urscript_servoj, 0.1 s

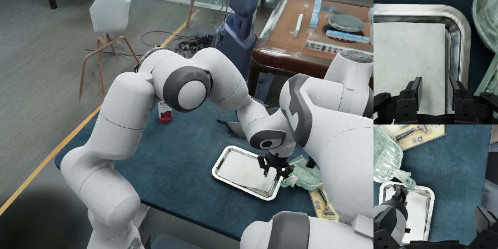R joints 1 -41 0 -153 0 112 44, 332 -243 323, 1 1 -100, -100 -3 -1, 85. L joints -23 33 -20 -116 20 146 -95, 436 -163 46, 0 -1 -100, -12 -99 0, 30. Camera -332 -123 1012, 66 26 -71, 37 -93 0
servoj([0.0184, -0.7125, -0.0050, -2.6656, 0.0077, 1.9589, 0.7673]) # right
rq_move(0) # right
servoj([-0.4027, 0.5767, -0.3564, -2.0185, 0.3466, 2.5447, -1.6549]) # left
rq_move(166) # left

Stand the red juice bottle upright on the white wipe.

servoj([-0.3012, 0.4755, -0.4284, -2.1074, 0.2856, 2.5361, -1.5545]) # left
rq_move(46) # left
